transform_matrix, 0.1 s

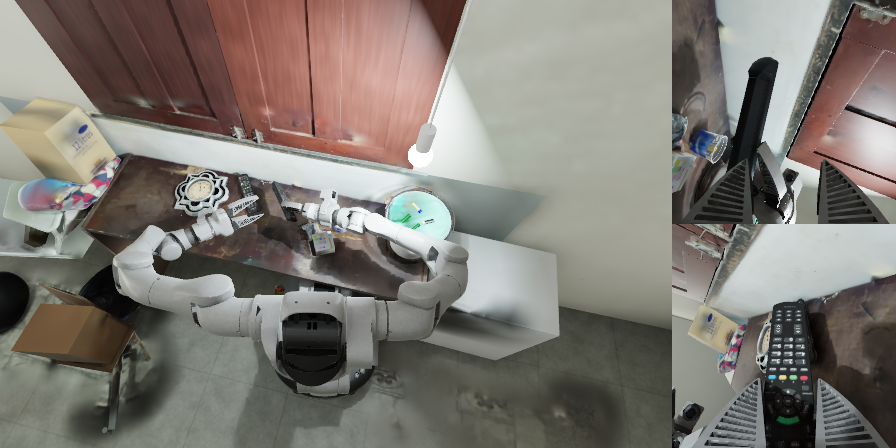R 549 147 185, 42 79 -44, 13 -53 -84, 52. L 510 259 248, 55 -83 -8, 32 12 94, 67. Camera -200 -41 1403, 49 0 -87, 2 -100 1
right matrix: 0.900 0.127 0.417 0.549 -0.293 -0.533 0.794 0.147 0.323 -0.836 -0.443 0.185; gripper: 0.052
left matrix: 0.773 0.319 0.549 0.510 0.543 0.116 -0.832 0.259 -0.329 0.941 -0.083 0.248; gripper: 0.067

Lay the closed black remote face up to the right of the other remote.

right matrix: 0.863 0.286 0.416 0.572 -0.153 -0.636 0.756 0.153 0.481 -0.717 -0.506 0.167; gripper: 0.044
left matrix: 0.773 0.319 0.549 0.510 0.543 0.117 -0.832 0.259 -0.329 0.941 -0.083 0.248; gripper: 0.068
